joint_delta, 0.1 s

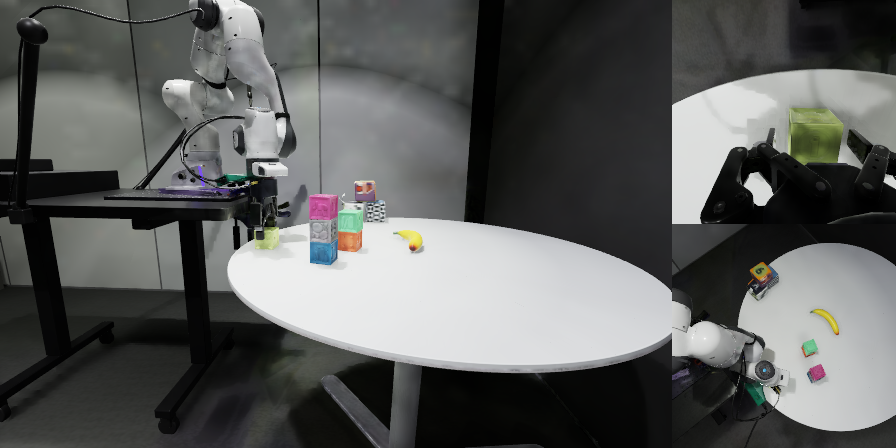R joints -41 40 -4 -132 13 171 -52, 334 -365 30, 0 0 -100, 8 100 0, 84. Camera 582 -1221 245, -6 98 -20, 100 6 0

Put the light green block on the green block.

R500500501500502500497496
